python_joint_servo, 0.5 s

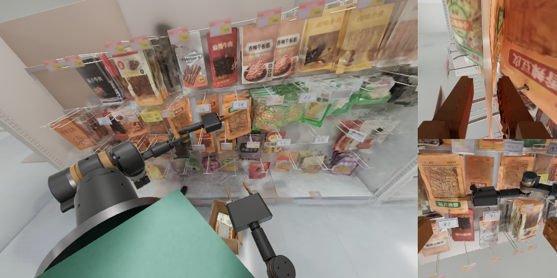R joints 111 -126 43 59 76 -9 -92, 378 271 800, 45 89 5, -89 45 -1, 72. L joints -98 -48 93 -88 26 -32 113, 648 554 921, 86 -50 9, 50 87 1, 15. Base. Head 49 43. Camera 126 40 1356, 45 64 -62, 73 -66 -16
right.servo_j([1.931, -2.196, 0.758, 1.029, 1.329, -0.161, -1.614])
right.gripper.move(0.072)
left.servo_j([-1.702, -0.838, 1.617, -1.531, 0.455, -0.556, 1.975])
left.gripper.move(0.015)
base.move(0.000, 0.000, 0.000)
head.move(0.851, 0.752)

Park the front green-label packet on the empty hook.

left.servo_j([-1.695, -0.844, 1.617, -1.548, 0.459, -0.537, 1.975])
left.gripper.move(0.000)
head.move(0.849, 0.752)
